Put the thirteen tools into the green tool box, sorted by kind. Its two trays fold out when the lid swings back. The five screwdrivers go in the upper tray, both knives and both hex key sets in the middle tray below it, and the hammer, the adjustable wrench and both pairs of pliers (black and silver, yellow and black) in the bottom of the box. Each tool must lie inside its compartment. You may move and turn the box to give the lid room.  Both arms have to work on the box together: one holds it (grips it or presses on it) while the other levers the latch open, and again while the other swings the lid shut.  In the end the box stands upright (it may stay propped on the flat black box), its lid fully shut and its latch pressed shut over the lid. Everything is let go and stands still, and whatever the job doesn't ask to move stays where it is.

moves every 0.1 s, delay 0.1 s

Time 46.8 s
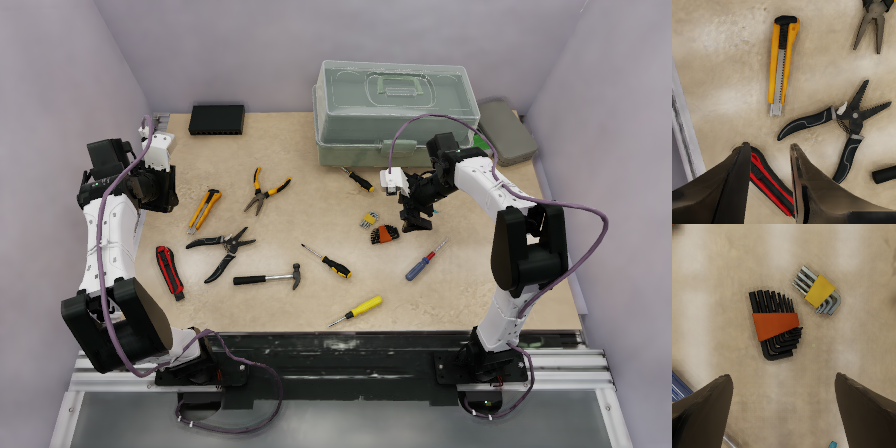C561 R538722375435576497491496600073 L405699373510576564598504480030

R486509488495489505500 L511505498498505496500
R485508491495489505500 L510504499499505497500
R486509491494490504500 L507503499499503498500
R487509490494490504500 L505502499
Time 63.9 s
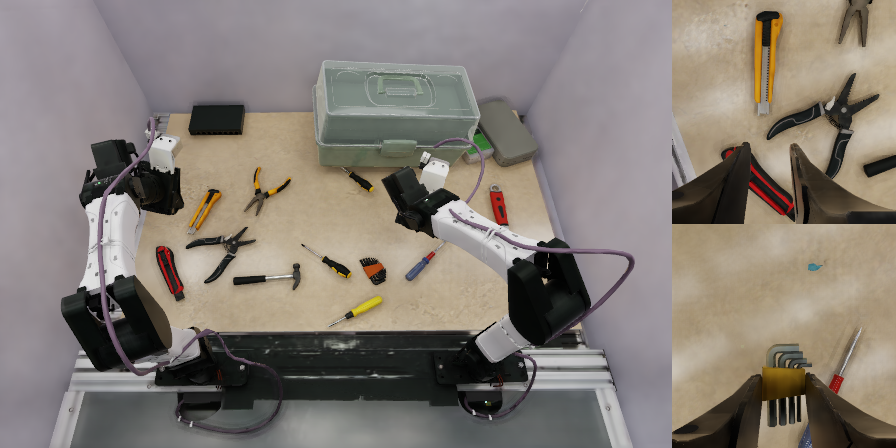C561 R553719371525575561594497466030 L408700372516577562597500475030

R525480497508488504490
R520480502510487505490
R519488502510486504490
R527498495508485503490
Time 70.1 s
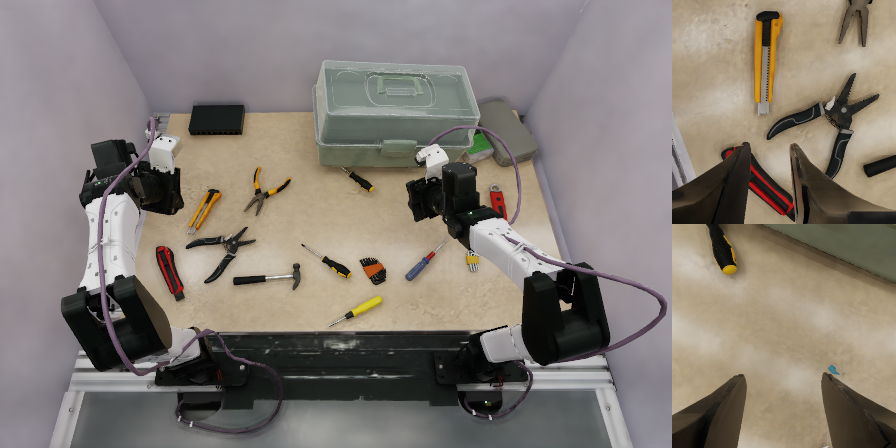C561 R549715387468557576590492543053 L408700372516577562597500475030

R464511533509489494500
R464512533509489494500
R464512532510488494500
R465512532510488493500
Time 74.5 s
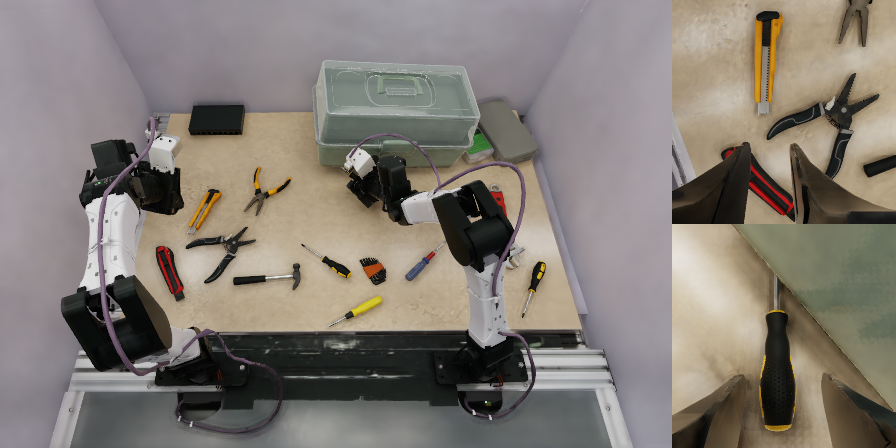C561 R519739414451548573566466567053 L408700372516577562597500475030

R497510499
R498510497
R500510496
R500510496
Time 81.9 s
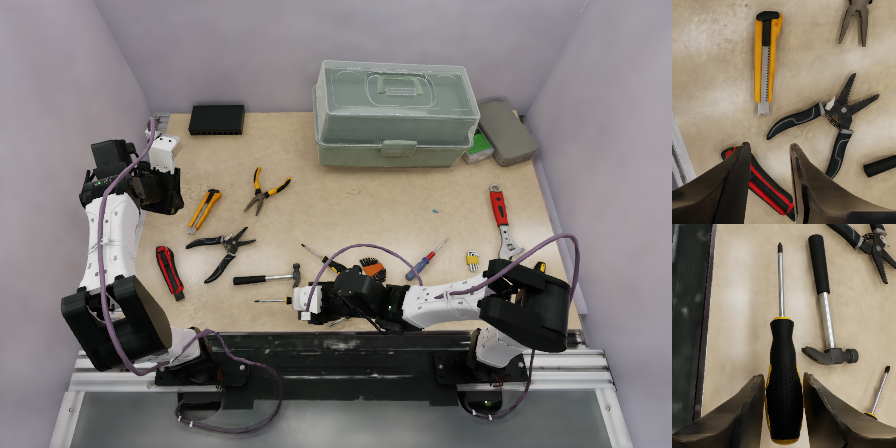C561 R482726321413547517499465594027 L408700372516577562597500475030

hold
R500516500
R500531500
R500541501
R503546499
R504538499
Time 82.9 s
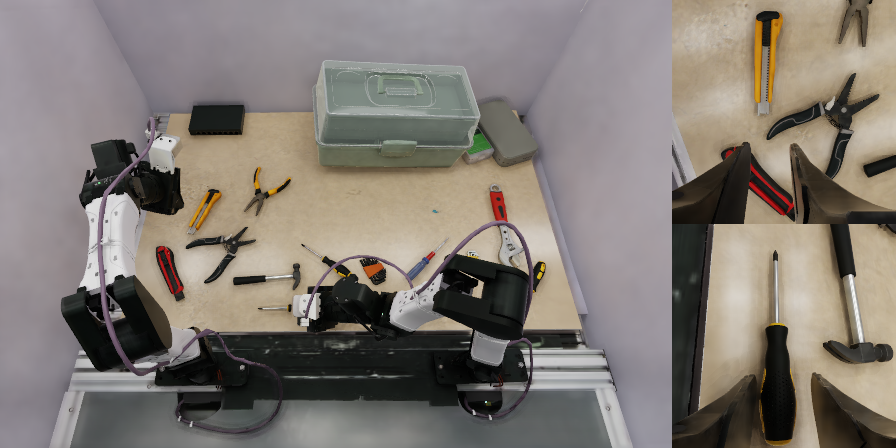C561 R480737322413546517500464593040 L408700372516577562597500475030

R507494497
R508481496
R508471496
R516464501497503501500
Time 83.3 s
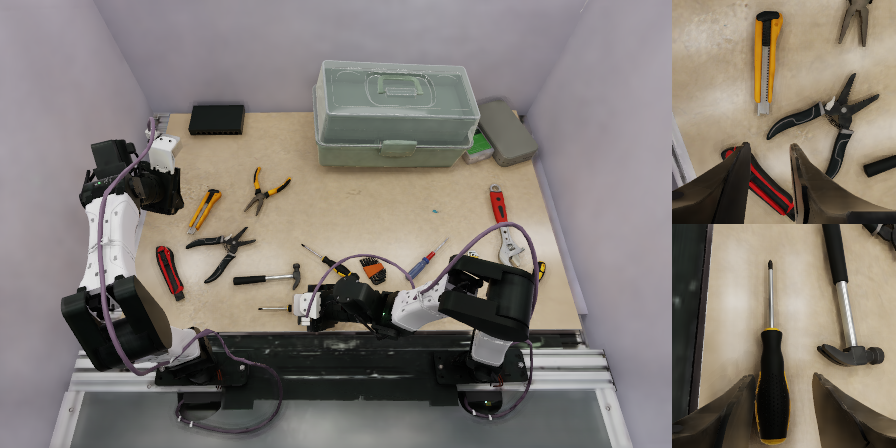C561 R481732322412545517500464593040 L408700372516577562597500475030

R524469506495507502500
R527482506493508500500
R537493511490512501500
R544501513487515501500
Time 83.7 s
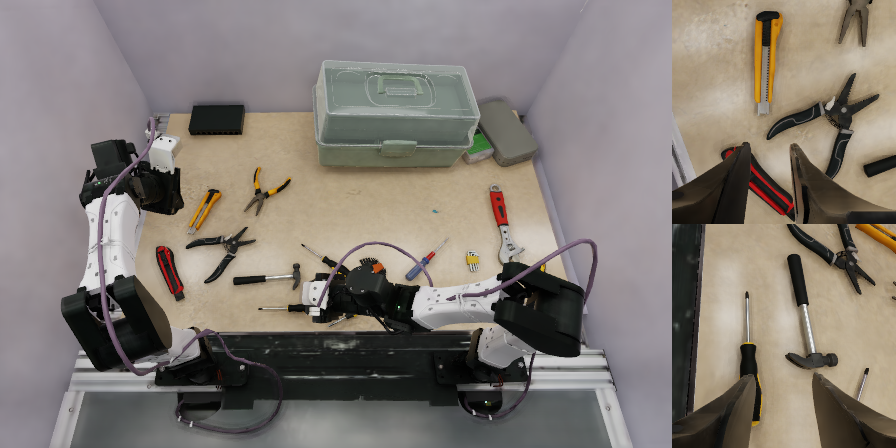C561 R485717324410537521508465593040 L408700372516577562597500475030

R545506512487515501500
R545502514487516504500
R544499514487516506500
R544502514487515506500
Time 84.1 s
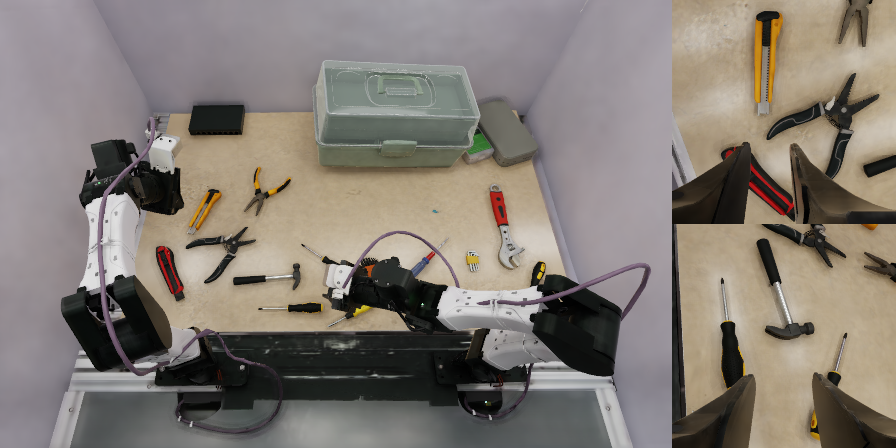C561 R497714329411533532524473593040 L408700372516577562597500475030

R545503514487514506500
R544504512487512507500
R543507510486511507500
R543509509486510508500
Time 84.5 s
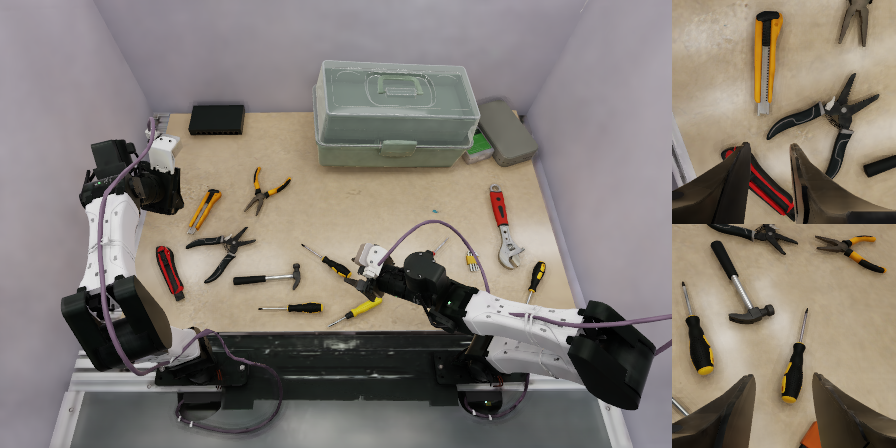C561 R510709337414526545541482589040 L408700372516577562597500475030

R542510509485509508500
R542512509485508509500
R540512509484507509500
R539514507484505510500
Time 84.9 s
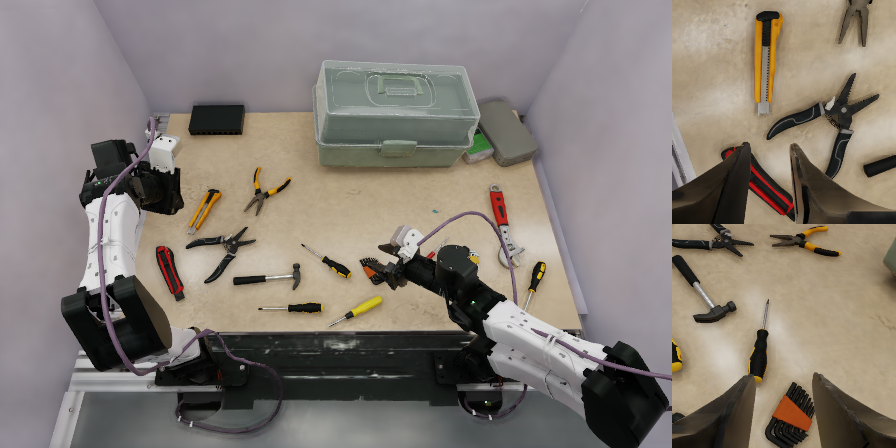C561 R525707344419519556556493583040 L408700372516577562597500475030

R538514507484504511500
R524515500486501508500
R521514500487500510500 L508501509501498495500
R522510502488499511500 L516501518502497490500
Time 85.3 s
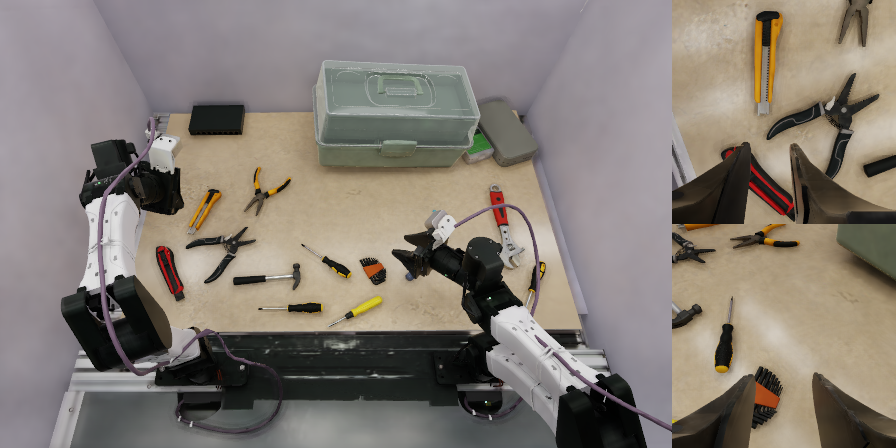C561 R536707349423517561563505578040 L408700372516577562597500476030

R532510509487502513500 L524502526502495485500
R525509508489502511500 L523501525503496486500
R520508506490499512500 L524498527504495485505
R521504508492499514500 L524494529506494485505
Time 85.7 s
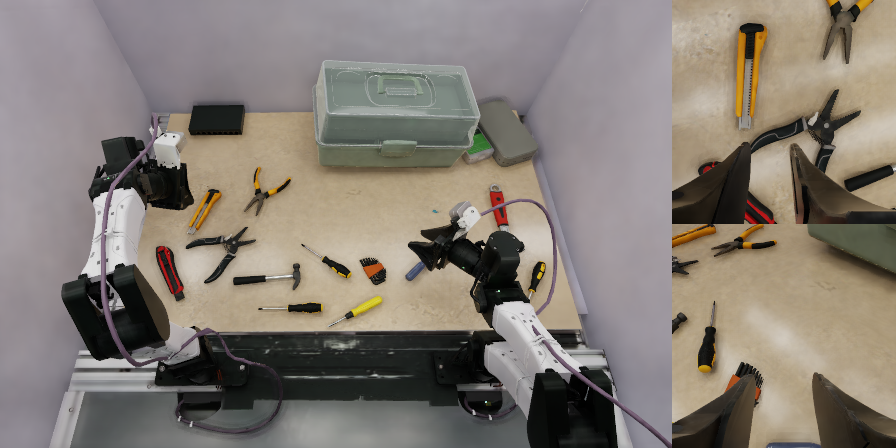C561 R546709355426516566568518571040 L413703377521575562597489480031

R530502514492501515500 L528494533506494483500
R525501512493501513500 L524496529505496485500
R521499513494499513505 L524496530505495484500
R522492518497499513505 L525494531505495484500
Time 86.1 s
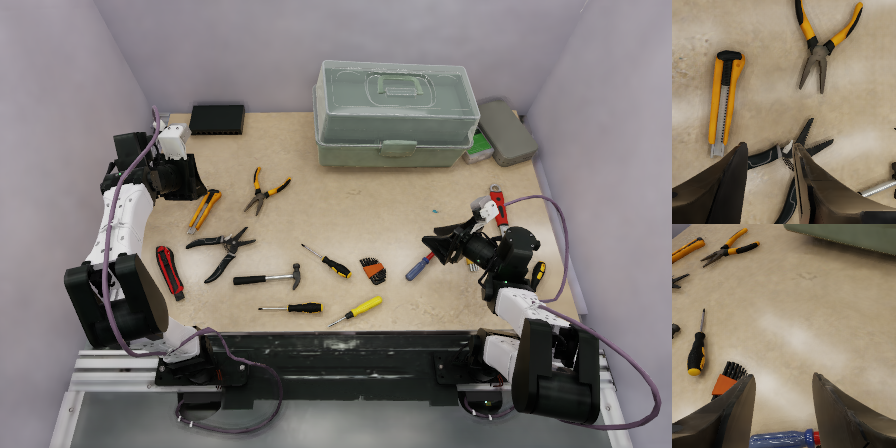C561 R556712359429514569569533565041 L419704384527571565596478485035

R531492525496501514500 L529493534506494482500
R525494519496501512500 L526493529505496485500
R523494519496500512500 L525492530506495485506
R523495520495500513500 L525492531506495484506
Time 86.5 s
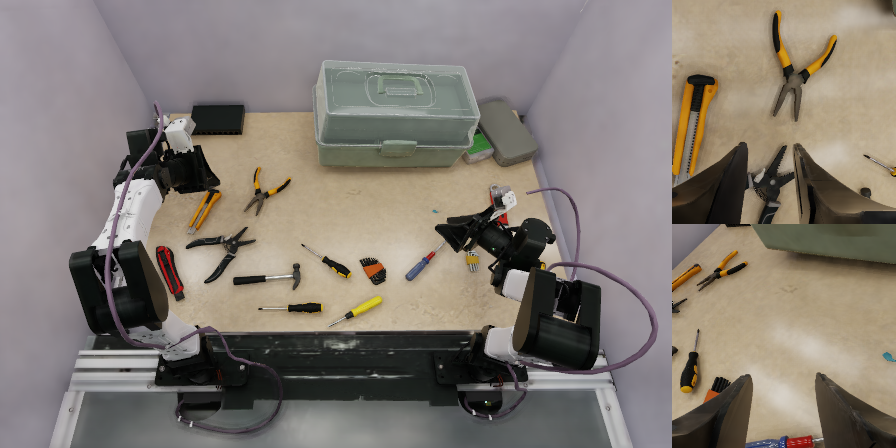C561 R565711367431509572568543560044 L426705391532566568593465490036

R530499527493501515500 L528493535506494482505
R525501521493501513500 L525494529505496485500
R522501521493500513500 L525494529505495485500
R522500522493500513500 L525491530506495484500
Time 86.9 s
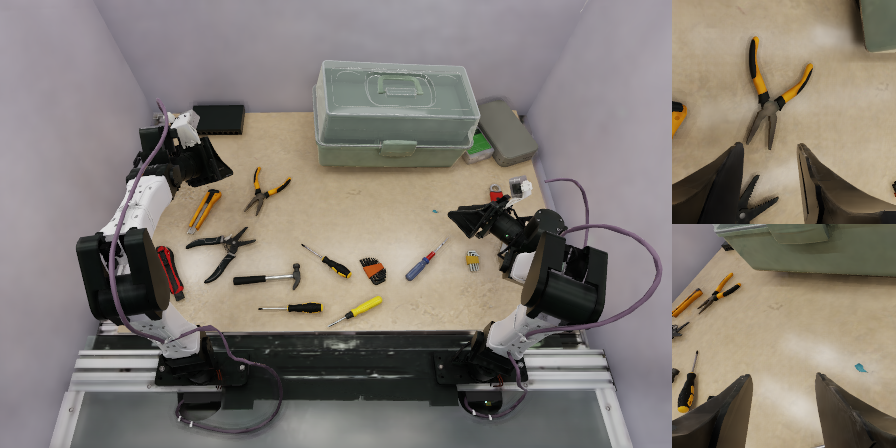C561 R573711376433505574564553555044 L432706398536560571588454495041

R527502529491501515500 L528491534507494482500
R523504522491501513500 L524493528505495485500
R522505523490501514500 L525493528505495485505
R521506525489501514500 L525492529506495484505
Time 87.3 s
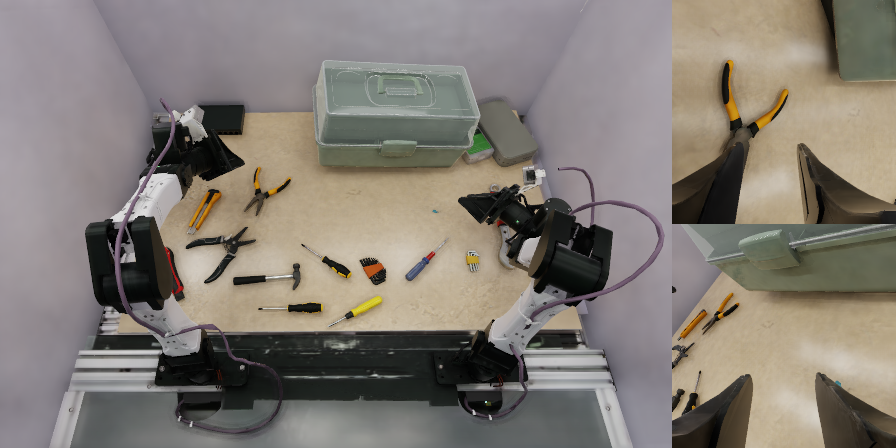C561 R580711385434502575560562551044 L438707406539554575582442499042

R526508532488501515500 L528491534507494483500
R521509525488501513500 L523492529506495486500
R520510525487501514500 L523491529506495485500
R518511527486501515500 L522487531507494485500
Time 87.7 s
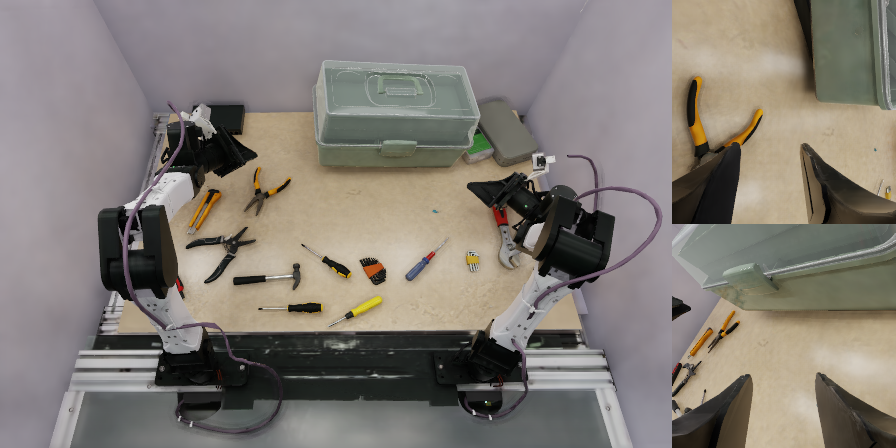C561 R586711395435500576554570547044 L445709412543548577573432502045

R522513535484501517500 L525486536508492483500
R518516526484501515500 L521486532507494486500
R516516527483501516500 L521484534508493486500
R515516530483501516500 L520480536509492485500
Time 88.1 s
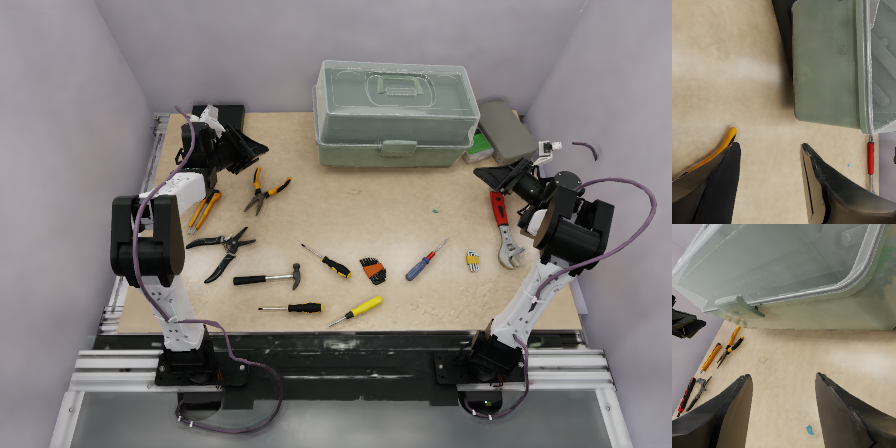C561 R591712405435499576547578541044 L452711418545541579563423505045

R517516539482501517500 L522480540510490484500
R512517530483500515500 L519482533508492487500
R508518530482500515500 L520483532508492486500
R507518533481500515500 L519481534508491485500
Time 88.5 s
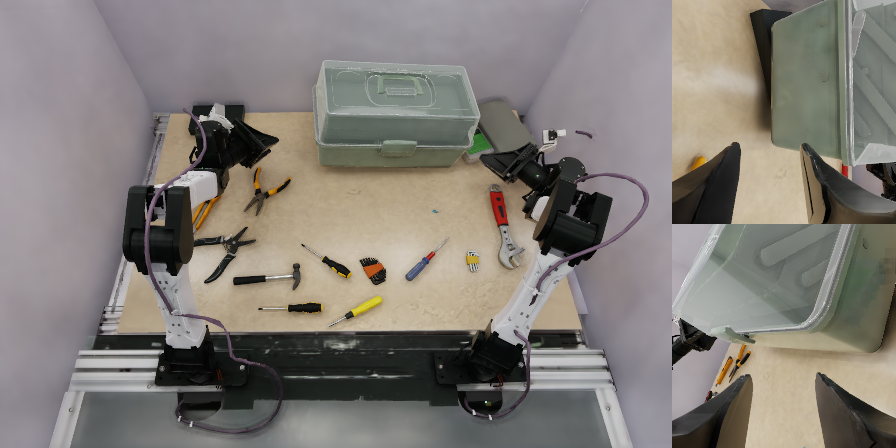C561 R597712416435499576539585534044 L458712425545534582553415506045

R508517542481499515500 L522480538510490483500
R505519534482500513500 L519483532508492486500
R503521533481500514500 L520484530508492485500
R502522534480500514500 L519482532508491485500
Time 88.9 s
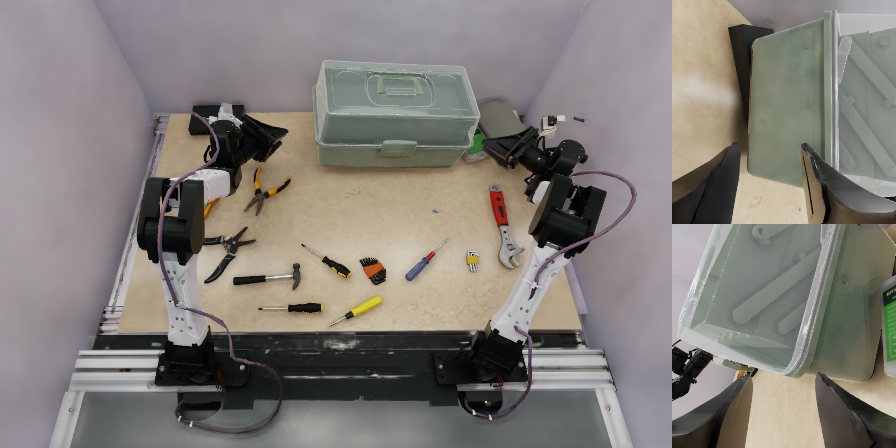C561 R598713428434501575532591527044 L464713433544527586541409508045

R503520540480499514500 L520479536509491483500
R503520533481500513500 L518481530508492486500
R500521527481499512500 L516483525507493487500
R499522522482499511500 L513483522507493488500
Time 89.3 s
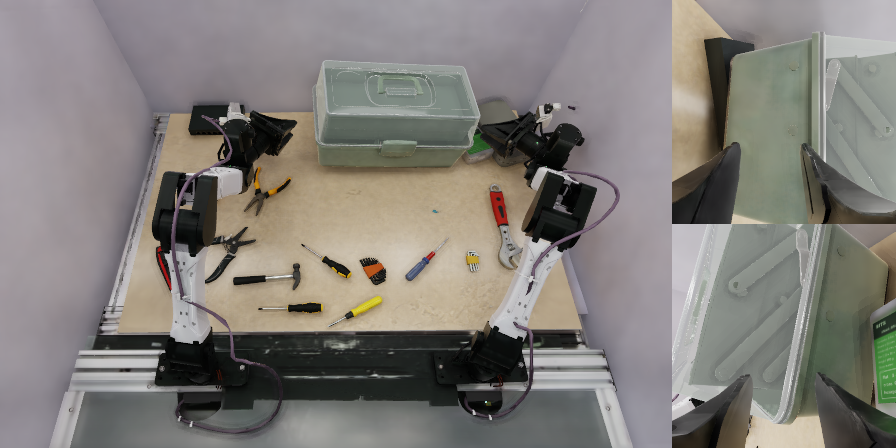C561 R600713440433502574525595520044 L470713440542520588530405508045

R499521521484499510500 L511481523508493489500
R499521518484500509500 L511482520507494490500
R499521514485500509500 L510484517507494492500
R499520511487500508500 L508484515506495493500
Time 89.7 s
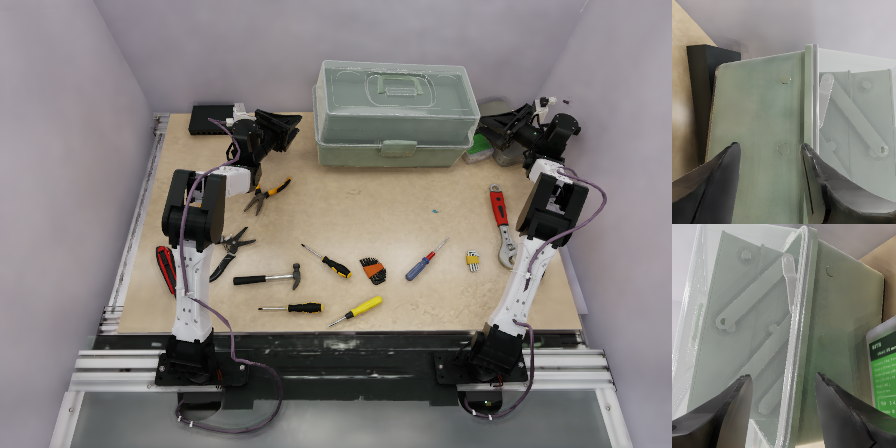C561 R600714446432504573521597513044 L473713445540515591522403507045

R498520510488500507500 L507483514507495493500
R498520509488500506500 L506484513506496494500
R498519509489500506500 L506485512506496494500
R498518509489499506500 L507486511506496495500
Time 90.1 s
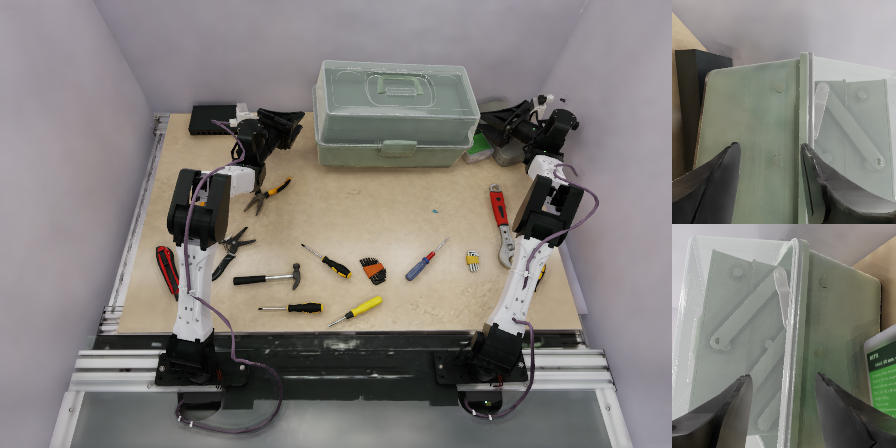C561 R600714450432506573518598509044 L474712447538513592517402506045

R499518506490500505500 L506486510506497496500
R499519503491500505500 L505486508506497497500
R498520499491500505500 L503486507505498497500
R498518499492500504500 L502485506506498497500
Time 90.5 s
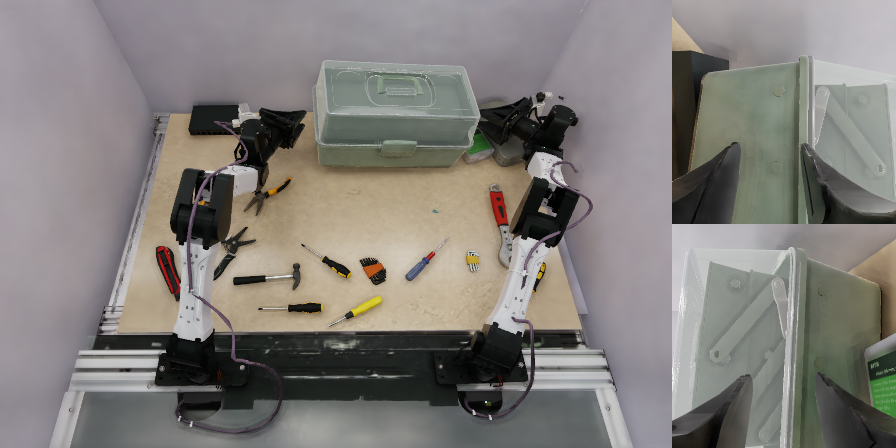C561 R600714451432506573517598507044 L475713448537512592515401506045

R498518499493500504500 L502485506506498498500
R499518499493500504500 L502486506505498498500
R499517499494500503500 L502488505505498499500
R499514499495500502500 L502491502503499499500
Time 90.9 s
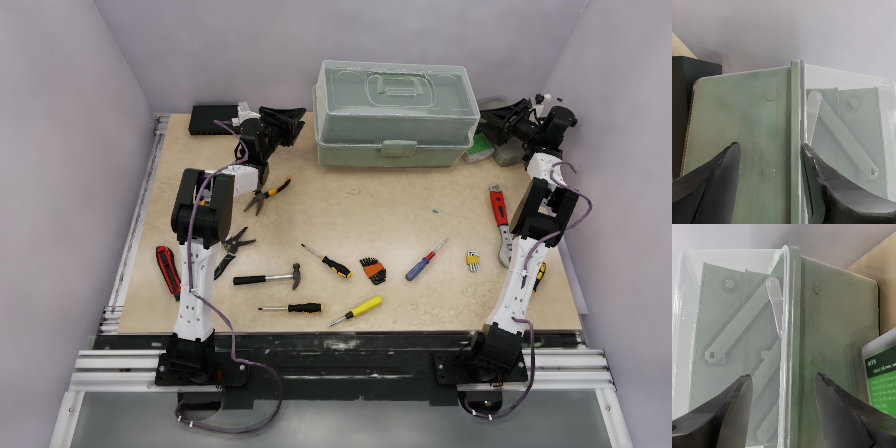C561 R600717451432508573514599503044 L475710449536508593514401503045

R499507500497500501500 L501496501
hold
R500496500
R500496500
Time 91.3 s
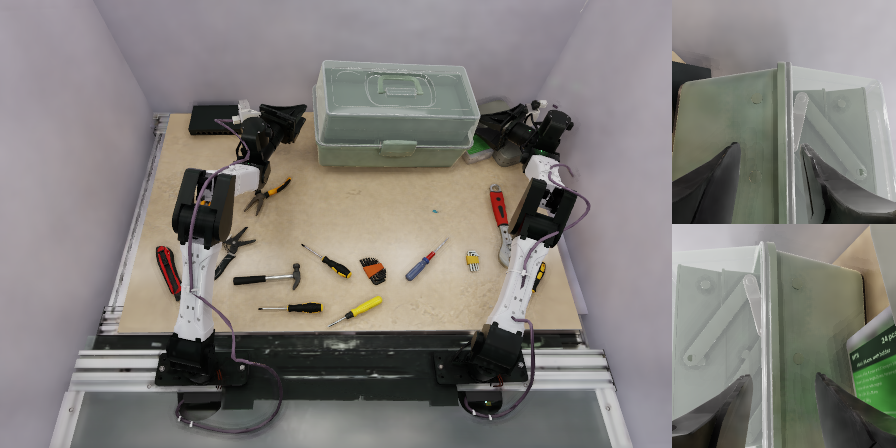C561 R599720451432509572513599499044 L476708450536506593513401501045

R501496500
R500496500
R500496500
R500496500
R500496500
R500496500
R500496500
R494494503502499500500 L507497496501499500500
R488493505502498500500 L514495493502499501500
R488493506 L516494491
R486493507 L519493490
R488497506 L517493490
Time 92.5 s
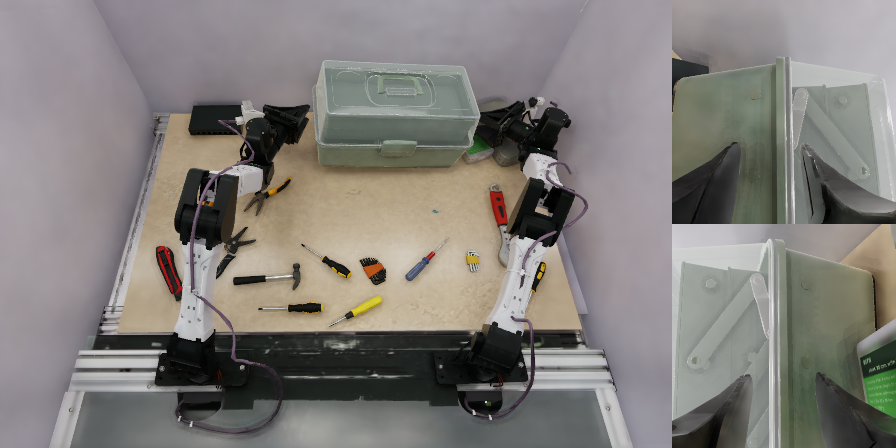C561 R596717452430508571513599502044 L480708449536506593513401501045

R490501505500499500500 L512493491
R493502505 L509493492
R494502505 L505493493
R493505504 L505493492
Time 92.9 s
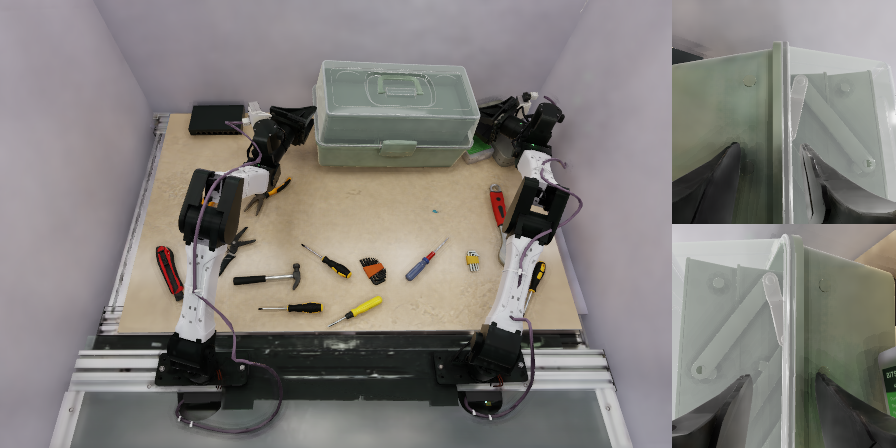C561 R593715453429507570514599504044 L482708448534506594514401501045

R492510504497501501500 L505493492
R491511504497501502500 L505493492
R491511503497500502500 L505493492
R492511502497499502500 L505493492
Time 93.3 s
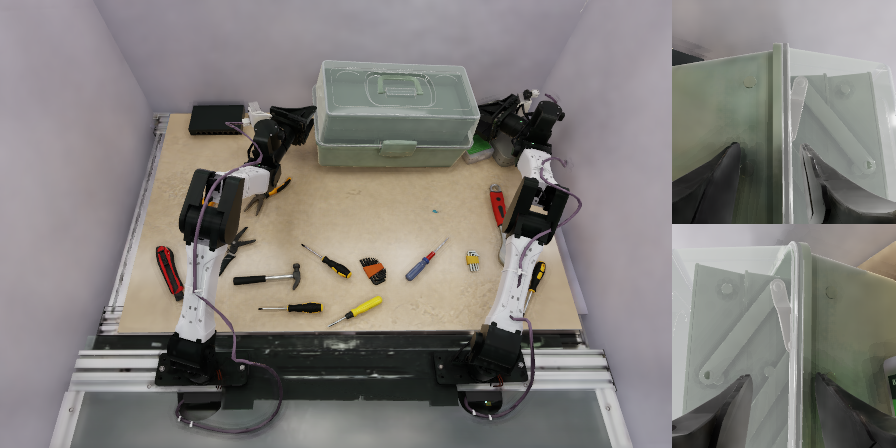C561 R592715454431507572514599504044 L482709448533506594514401501045

R492511501 L505493492
R492511501 L505491493
R492511501 L504488496503502500500
R492511501 L504488497503502500500
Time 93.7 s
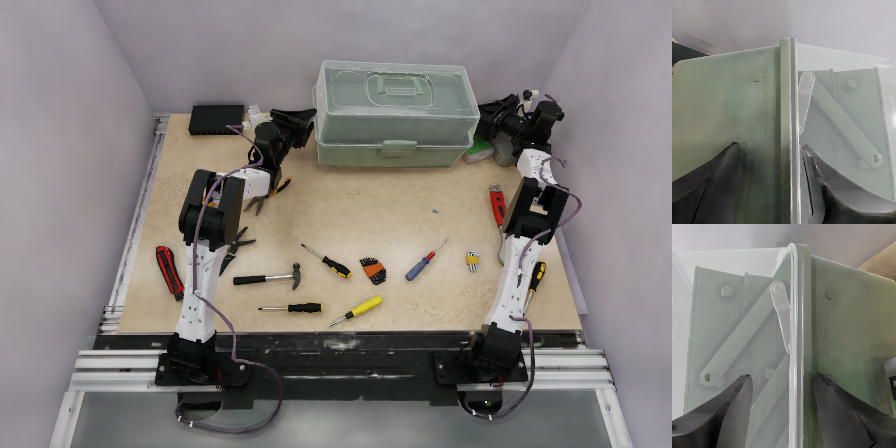C561 R592715455431507572514599503044 L482709447533507594514401502045

R492510500 L504490498503502500500
R493508500 L504493498
R493504499 L504494499
R493502499 L503494499
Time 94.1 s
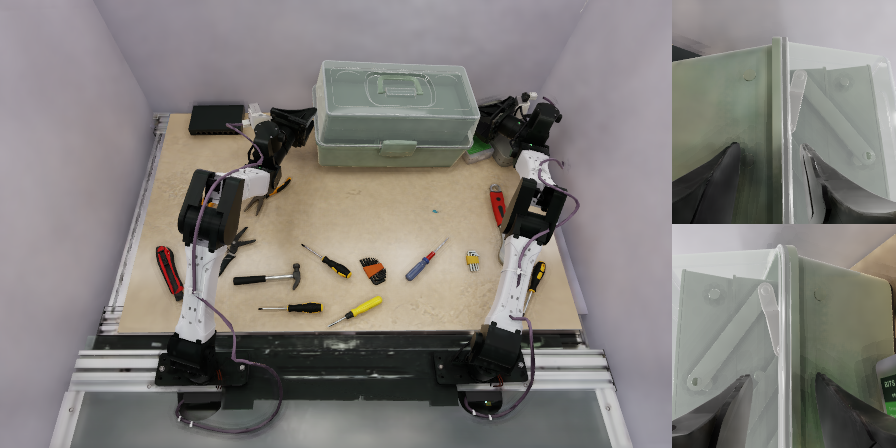C561 R592717455431508572513599501044 L482708447533506594515401501045

R494501499 L503495499
R494501498 L503495499
R494501498 L503495499
R494501498 L503495499
R494501498 L503495499
R494501499 L503495499
R495501499 L503496499
R495501499 L503496499
R495501499 L503497499
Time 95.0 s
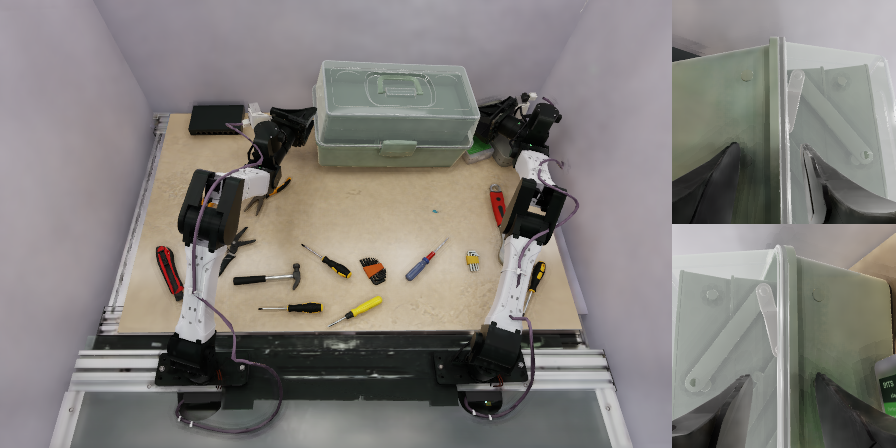C561 R592717455431508572513599501044 L482708447533505594515401500046

R495501499 L503497499
R495501499 L503497499
R495501499 L503497499
R495501499 L502498499
R495501499 L503498499
R496501499 L502498499
R495501499 L503498499
R495501499 L502498499
R495501499 L502498499
R495501499 L502498499
R496501499500499500460 L502498499500501499460
R496501499500499500460 L502498499500501499460
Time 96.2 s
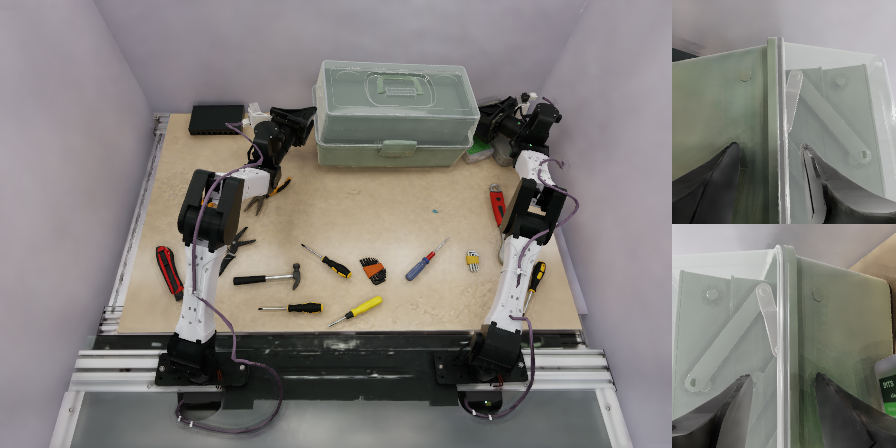C561 R592717455431508572513599501035 L482708447533505594515401500036

R496501499500499500465 L503498499500501500465
R497499498500499500487 L503502498499501500487
R497499498500499500486 L502502498499501500487
R497499499500499500486 L502503498499501500487
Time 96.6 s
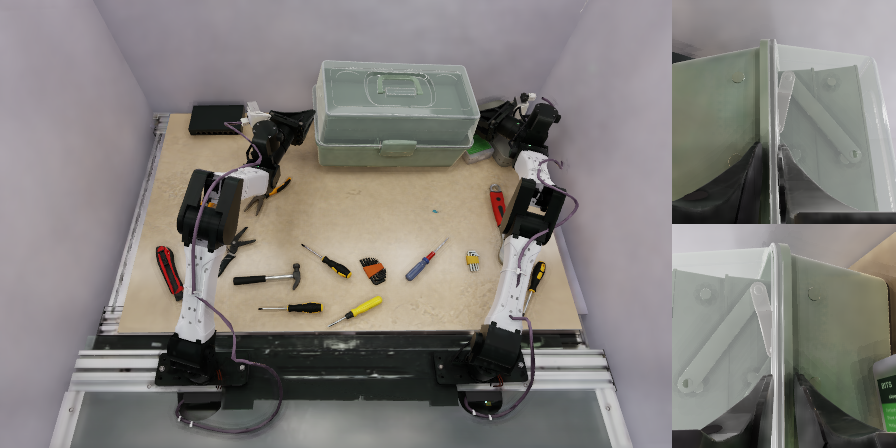C561 R592718455431508572514599502014 L482706447534503594514401498014

R497498499 L502503498
R497497499 L502503499
R497497499 L502503499
R497497499 L502503499
R497497499 L502503499
R497498499 L502503499
R497497499 L502503499
R497497499 L502503499
R497497499 L502503499
R497497499 L502503499
R497497499 L502503499
R497497499 L502503499
R497497499 L502503499
R498495497 L501502499497499500490
R498492495 L500502499496498499490
R498489495 L499501498496498498490
R497486495 L499501498497498498490
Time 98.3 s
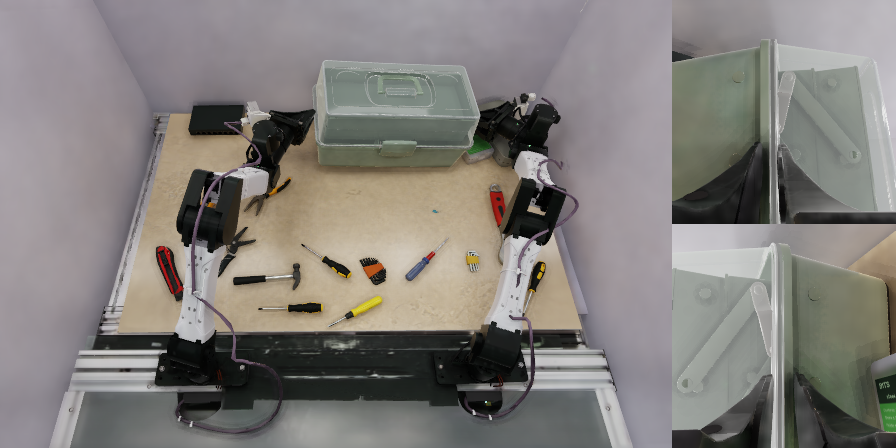C561 R592718455431508572514599502014 L482706447534504594514401500014

R497480496 L498501497498498497490
R496474496 L496500497498498496490
R495468496 L496499496499498495490
R494463495 L495498497499498495490
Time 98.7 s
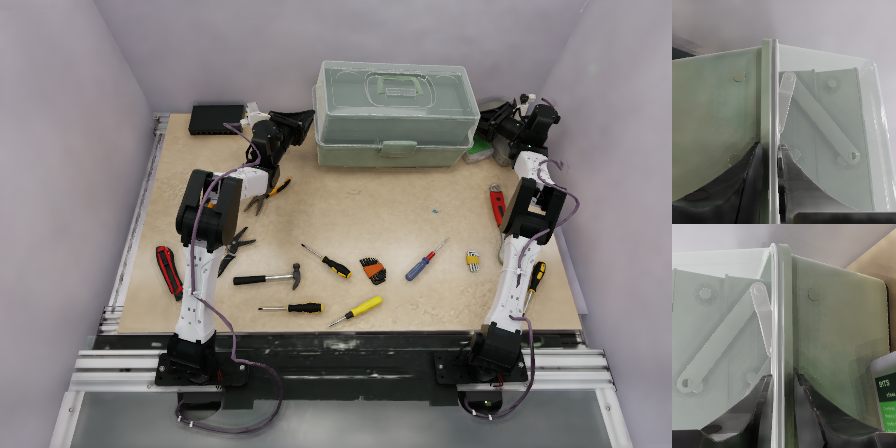C561 R592718455431509572514599501014 L482706446534505594511401501013

R493457496 L494497497499498494490
R493451496 L493496497500498494490
R492446496 L493495497500498493490
R491441497 L492494498501498493490
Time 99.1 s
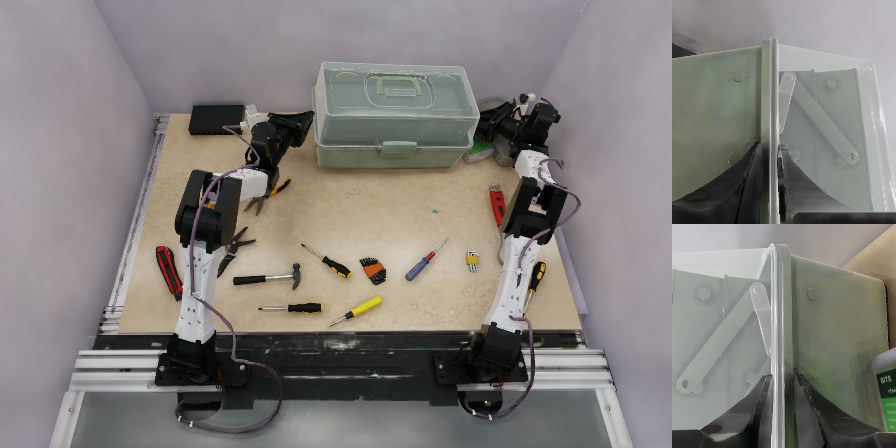C561 R591718454431511571515599500014 L481706445533505594509400502013

R491437497 L492493499501499492490
R491433497502499502490 L492491499501499492490
R491433497503499502490 L493490500502499493490
R491431497503499502490 L493489500502499493490
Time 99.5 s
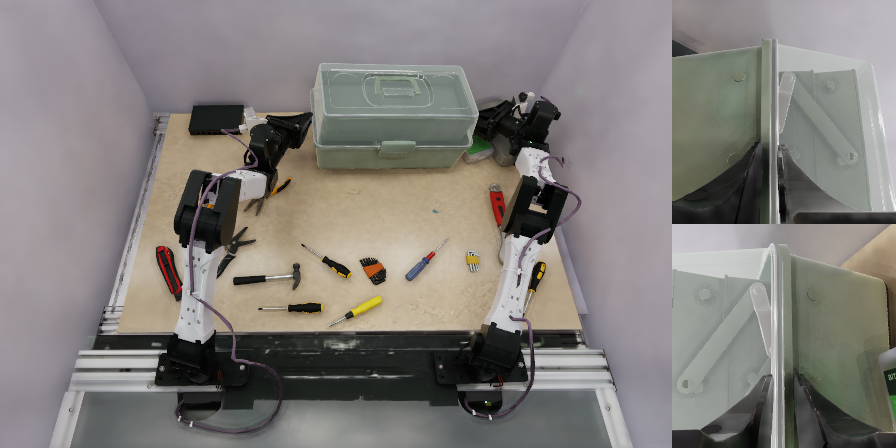C561 R590717454431512571516599498014 L480707445533505594505400503014

R491429497504499502490 L494488500503499494490
R492430497504499503490 L494488500503499494490
R492428498504499503490 L494487500503499494490
R492428498505499503490 L494487500504499494490
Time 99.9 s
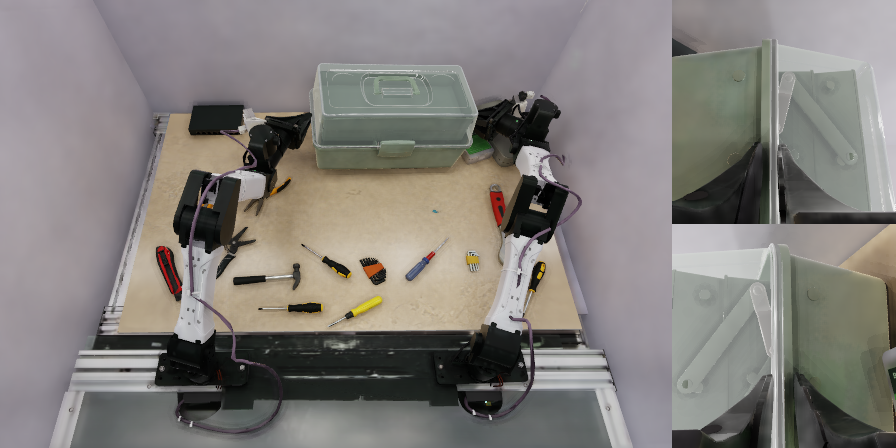C561 R590716454431513571516599497014 L480707445533505594504400504014

R492428498505499503490 L494487500504499495490
R492429497505499503490 L495487500504499495490
R493429497505499503490 L496487501504499496490
R493430497505499503490 L496487501504499496490
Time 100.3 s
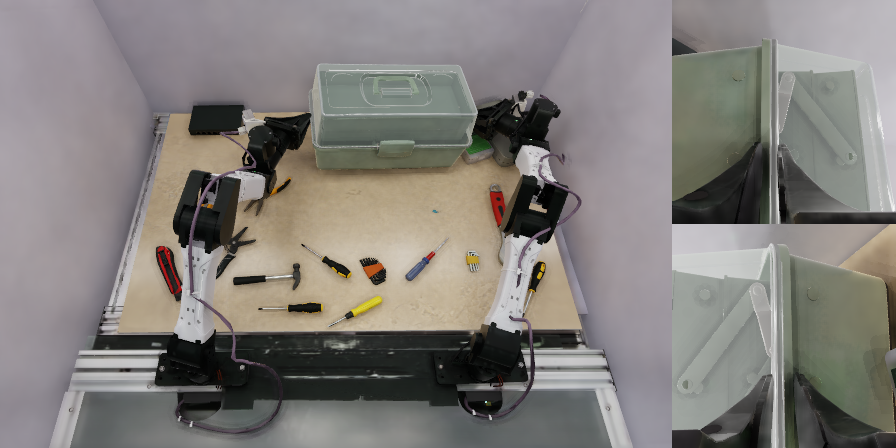C561 R589716454431514571516599497014 L479707444533504594502400504014

R494429497505499503490 L497487501504499497490
R494429498506499503490 L497487502504499498490
R494428498506500503490 L497487502504499498490
R495429497507500502490 L499486502504499499490
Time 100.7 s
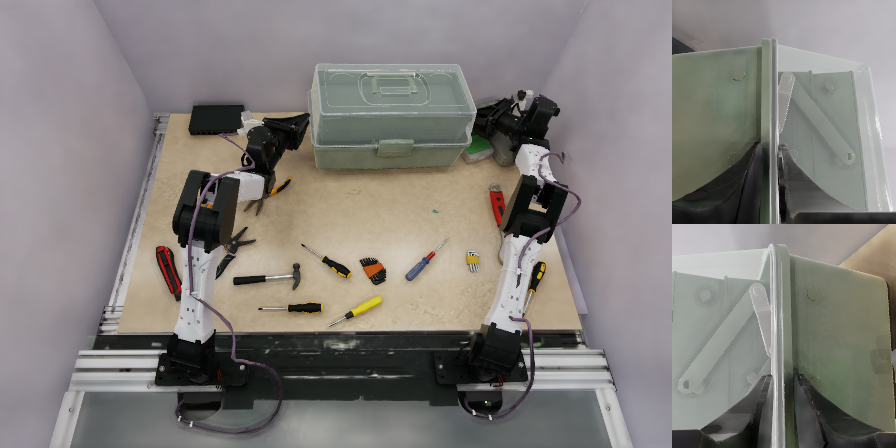C561 R589714454431514571515599494014 L478707444533504594498400505014

R496433497508499501490 L500485501505499500490
R498440496508499501490 L502486501505499502490
R498448497508498500490 L503487500506499503490
R498452496508498500490 L503488500506499504490
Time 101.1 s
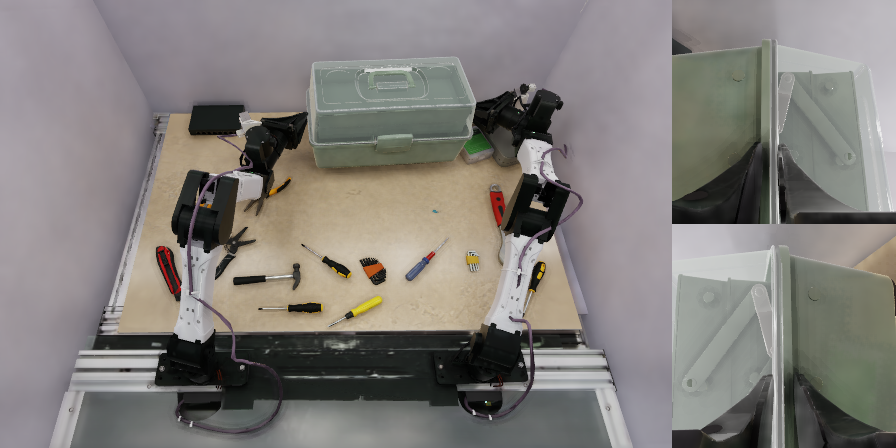C561 R588709454431514571514599494014 L478707444533504594495400506014

R498452496508498500490 L503487500506499504490
R498454496509498500490 L503487500506499505490
R498455496509498500490 L503488500506499505490
R498455496509498500490 L503488500506499504490
R498455496509498500490 L503488500506499504490
R498455496509498500490 L503488501506499504490
R498455496509498500490 L503488500506499505490
R498455496509498500490 L503487500506499505490
R498455496509498500490 L503488500506499505490
R498455496509498500490 L503488500506499504490
R498455496509498500490 L503488500506499504490
R500500500500500500490 L500500500500500500490
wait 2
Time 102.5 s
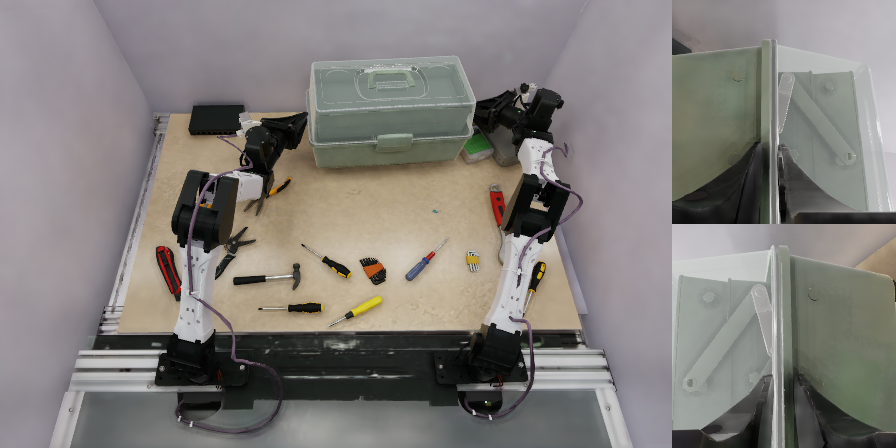C561 R588709454431515571513599493014 L477707444533504594494400507014

R501497500 L501497501
R501491500 L502494501
R501486500504500500490 L502492501503500502490
R501482500505499500490 L503491501504500502490
R500478499506499500490 L503490501505500502490
R500474499507499500490 L504488502505500503490
R500470499508499500490 L504487502506500503490
R500466498508499500490 L505486502506500504490
R500463498509499500490 L505484502507500504490
